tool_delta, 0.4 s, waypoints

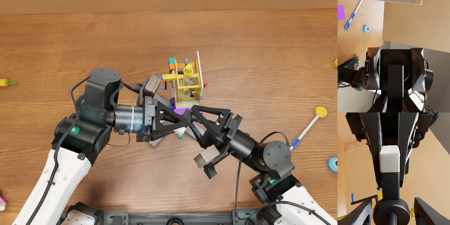R 57 603 211, -84 -17 52, 27 -96 12, 44. L 28 594 188, 97 26 0, 26 -96 11, 14. Camera 913, 0 94 34, 100 0 0

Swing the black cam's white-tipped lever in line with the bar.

R498495452503499503501 L501501499502499505486
